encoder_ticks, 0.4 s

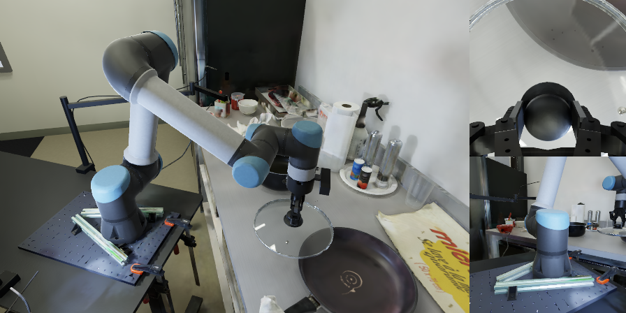R joints -246 -73 102 -119 -90 -4, 350 -464 136, 0 -1 -100, -89 -46 0, 42. Camera -227 -762 746, 61 58 -54, 69 -72 0
-755,1214,3213,691,1025,2003,42

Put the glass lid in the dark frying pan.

-808,1420,2905,798,1027,2014,2
